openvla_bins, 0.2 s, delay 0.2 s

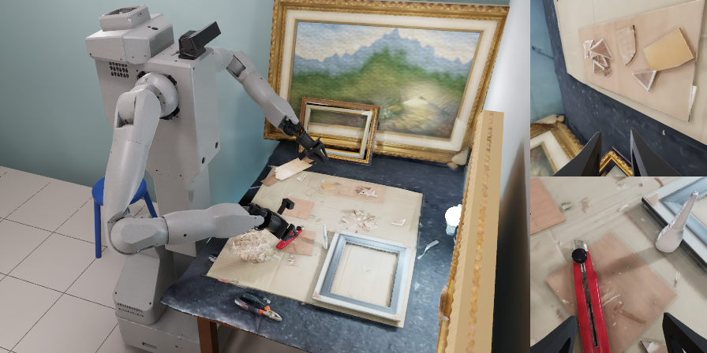R 89 203 1846, 60 32 73, 60 42 -68, 66. L 268 -75 2216, 71 70 7, -56 50 66, 23. Camera 1301, 0 -83 -56

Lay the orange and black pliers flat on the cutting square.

119 142 115 128 147 139 190 128 128 128 128 128 128 69
